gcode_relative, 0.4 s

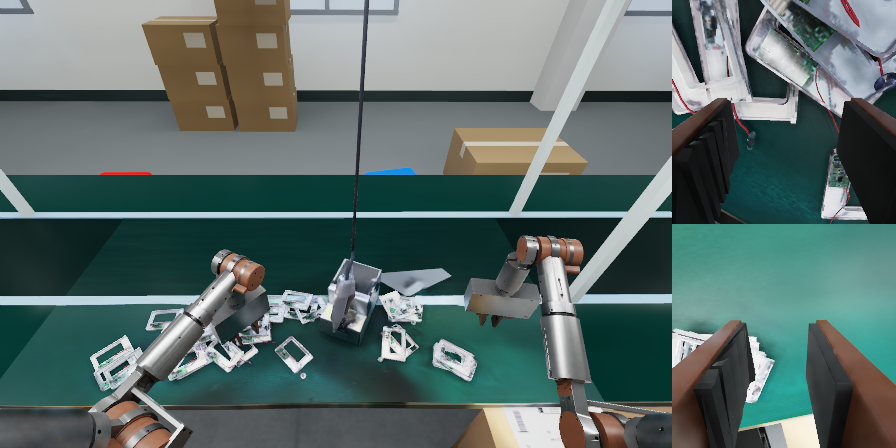R 618 -398 128, 7 -8 -99, -18 -98 6, 23. L 607 240 69, -1 0 -100, 72 -70 -1, 44. Base. Camera 153 1 865, 75 0 -66, 0 -100 0

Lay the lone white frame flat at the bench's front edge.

T1 G91 G1 X0.0 Y0.0 Z0.0 A0.0 B0.0 C0.0 S22.8
T2 G91 G1 X-36.6 Y-108.2 Z-27.6 A-0.1 B-0.3 C-0.6 S43.9
M100 (base) 0.1 -0.2 -0.1
